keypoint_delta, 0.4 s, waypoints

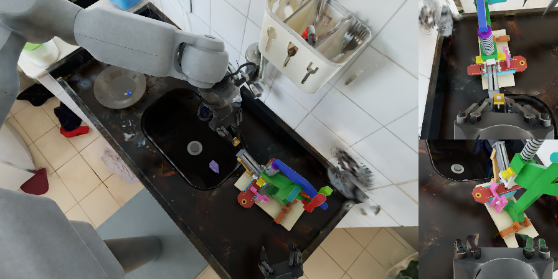R 188 777 -38, 3 79 61, 89 -30 34, 69. L 74 685 248, 32 91 -27, -74 7 -67, 19. Camera 1080, 0 94 34, 100 0 0

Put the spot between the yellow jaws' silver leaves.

R501497481501489523522499491 L535550480527489501497493478
